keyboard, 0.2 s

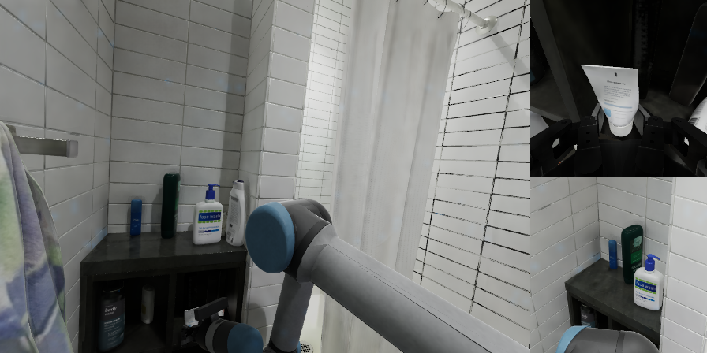R -177 543 630, -62 44 65, 73 0 69, 35. Camera 591, 1 8 100, 100 -9 0

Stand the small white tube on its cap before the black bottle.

> a8 f5 w12 x35
